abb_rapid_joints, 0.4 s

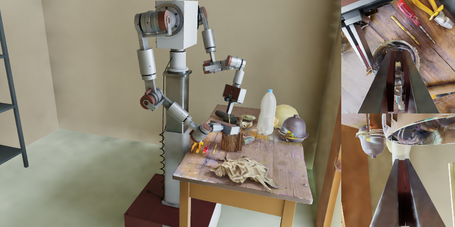R joints 96 -93 -89 -47 90 59 55, 387 -49 176, 42 87 -25, -90 43 0, 0. L joints -108 -104 152 -83 -24 96 67, 340 -13 256, -17 -23 -96, -72 69 -4, 5. Torso joints 364. Base. Camera 597 -1788 884, -32 88 -34, 94 34 0
T_ROB_R: MoveAbsJ [96.4,-93.3,-89.1,-46.7,90.4,59.4,55.3], vmax, fine, tool0;
T_ROB_R: g_MoveTo 0.0;
T_ROB_L: MoveAbsJ [-107.7,-104.3,151.9,-83.4,-24.1,95.5,67.1], vmax, fine, tool0;
T_ROB_L: g_MoveTo 4.8;
Set_torso [364.0];
Set_base [0.0,0.0,0.0];

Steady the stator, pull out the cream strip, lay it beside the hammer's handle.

T_ROB_L: MoveAbsJ [-99.0,-105.0,156.4,-95.1,-3.1,103.2,65.1], vmax, fine, tool0;
T_ROB_L: g_MoveTo 0.0;
